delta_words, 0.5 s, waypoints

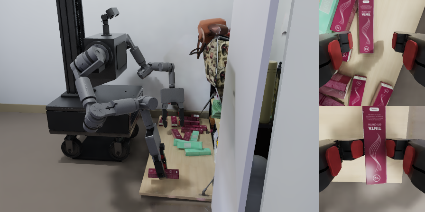R 28 914 1374, 26 96 -2, -7 0 -100, 20. L 107 884 1994, 3 96 -27, -99 -1 -14, 106. Camera 973, 0 34 94, 100 0 0

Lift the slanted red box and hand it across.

R left 23 down 3 near 45 cw 2 close 9 L up 1 near 2 tipaway 0
